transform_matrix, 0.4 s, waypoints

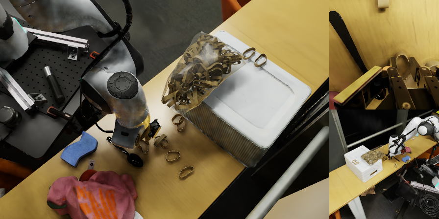R 610 -69 15, 8 1 -100, 55 83 5, 26. Camera 821 -320 900, -21 40 -89, 87 49 1
matrix: -0.829 0.552 0.085 0.610 0.555 0.832 0.006 -0.069 -0.067 0.052 -0.996 0.015; gripper: 0.026

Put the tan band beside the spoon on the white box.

matrix: -0.833 0.546 0.091 0.613 0.549 0.836 0.004 -0.068 -0.074 0.053 -0.996 0.015; gripper: 0.000
